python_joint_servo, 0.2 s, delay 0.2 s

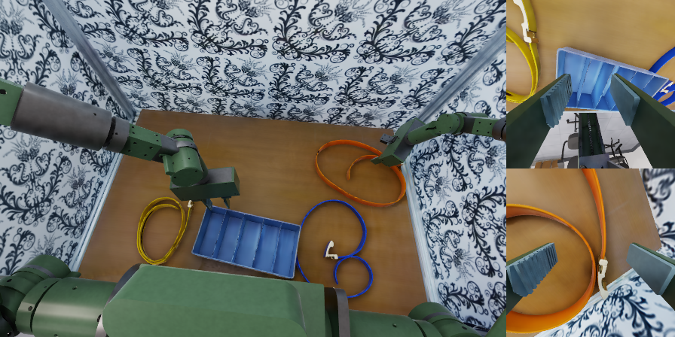R joints 32 66 -78 -83 150 28 -50, 557 -462 70, 27 8 -96, 83 -52 19, 86. L joints 134 -92 -136 -113 -148 36 -73, 266 86 175, -10 -15 -98, 15 -98 13, 47. Camera 65 -34 829, 44 4 -90, 10 -99 0
right.servo_j([0.555, 1.159, -1.366, -1.451, 2.619, 0.480, -0.877])
right.gripper.move(0.086)
left.servo_j([2.331, -1.604, -2.376, -1.972, -2.582, 0.633, -1.273])
left.gripper.move(0.047)

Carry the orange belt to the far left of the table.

right.servo_j([0.497, 1.151, -1.324, -1.426, 2.524, 0.461, -0.805])
right.gripper.move(0.085)
left.servo_j([2.329, -1.608, -2.374, -1.978, -2.580, 0.631, -1.273])
left.gripper.move(0.044)
